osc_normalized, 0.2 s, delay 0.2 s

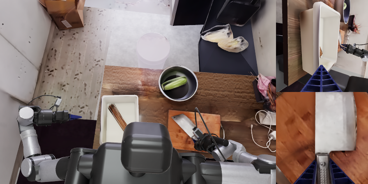R 187 -361 37, 34 34 -88, 71 -70 0, 25. L 260 346 185, 22 -84 -50, 9 -50 86, 0. Camera 24 0 1335, 33 1 -94, 5 -100 0

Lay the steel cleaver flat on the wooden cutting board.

[0.000, 0.000, 0.000, 0.000, 0.000, 0.000, 1.00, 0.000, 0.000, 0.000, 0.000, 0.000, 0.000, 1.00]
